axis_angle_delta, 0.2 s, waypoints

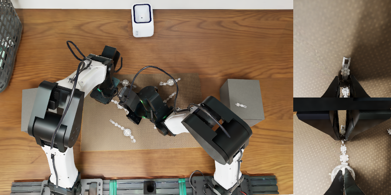R 300 86 22, 39 73 -57, 88 -47 0, 2. L 332 143 19, -2 1 -100, 88 -48 -2, 11. Camera -8 32 903, 36 -4 -93, -3 -100 3

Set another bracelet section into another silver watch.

right position: -0.2 -0.3 -0.5; rotation: -0.84 0.52 -0.14 1.6
left position: 0.0 0.0 0.0; rotation: -0.12 -0.44 0.89 0.2; gripper: 0.7
